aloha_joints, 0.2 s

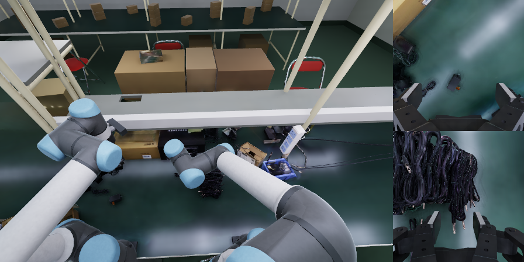R joints -153 -94 125 -113 -106 120, 300 -63 148, 0 -31 -95, -100 3 -1, 39. L joints -204 -116 115 -90 -90 17, 336 288 317, 1 0 -100, -66 -75 -1, 85. Camera -96 -50 967, 66 -2 -75, -4 -100 0
[-3.564, -2.029, 2.015, -1.568, -1.563, 0.301, 1.00, -2.677, -1.636, 2.182, -1.966, -1.846, 2.089, 0.46]

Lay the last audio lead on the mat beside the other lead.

[-3.564, -2.029, 2.015, -1.568, -1.563, 0.301, 1.00, -2.681, -1.627, 2.190, -1.980, -1.847, 2.085, 0.46]
